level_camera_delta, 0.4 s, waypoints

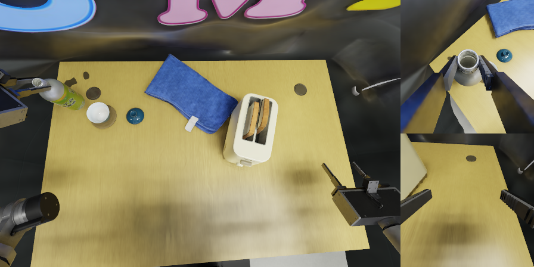R 482 569 36, -2 61 79, 100 -3 5, 92. L -394 467 240, 28 77 58, 78 18 -60, 28. Camera 731, 6 97 23, 100 -6 0

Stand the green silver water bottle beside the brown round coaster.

R500500500 L425537493486469486484
